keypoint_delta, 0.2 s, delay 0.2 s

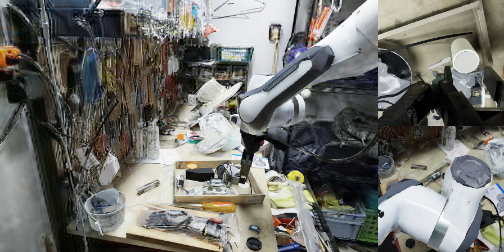R 185 444 731, -10 99 2, -28 -1 -96, 42. Camera 527, 0 34 94, 100 -1 0

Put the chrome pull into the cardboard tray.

R390487508488497501519502506
